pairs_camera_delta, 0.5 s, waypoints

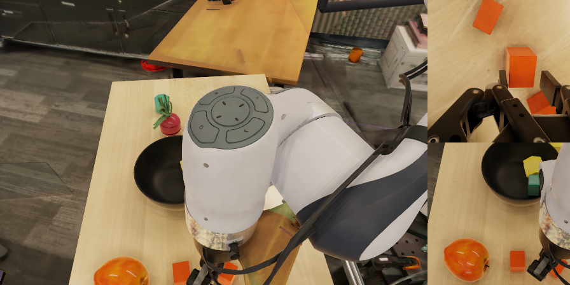R 8 204 506, -1 66 75, -49 65 -58, 44. Camera 552, 0 -66 -75

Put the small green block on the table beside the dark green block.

position x=-52 y=-136 z=+36 rotation rx=+6.0 ry=+29.2 rz=+20.2 grip=+14
